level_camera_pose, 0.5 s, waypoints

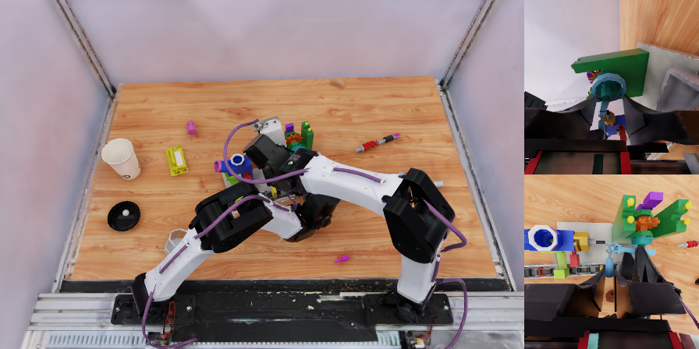R 8 832 507, -9 71 70, 96 -13 25, 14. L 61 866 556, -6 10 99, -10 99 -10, 53. Camera 955, -3 86 51, 100 4 0
R502708377491571570596487525014 L515717389494510599490599490053

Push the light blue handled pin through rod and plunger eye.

R503707371490572568595487528000 L514715389490509599495599491012
